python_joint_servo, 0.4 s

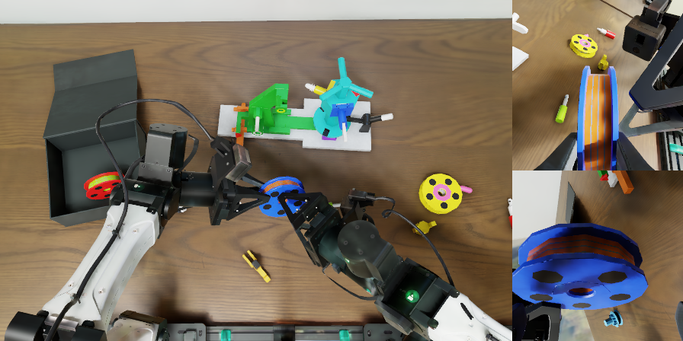R joints 50 53 26 -1 3 94, 215 -11 189, 61 63 -47, -35 -32 -88, 91. L joints -13 78 45 -22 66 29, 248 41 205, 5 -94 -34, -90 -19 39, 21. Camera 42 40 915, 33 2 -94, 0 -100 -2
right.servo_j([0.872, 0.928, 0.448, -0.013, 0.051, 1.643])
right.gripper.move(0.091)
left.servo_j([-0.223, 1.356, 0.778, -0.384, 1.146, 0.498])
left.gripper.move(0.021)

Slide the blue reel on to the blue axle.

right.servo_j([0.855, 0.955, 0.485, -0.012, 0.035, 1.606])
right.gripper.move(0.092)
left.gripper.move(0.000)
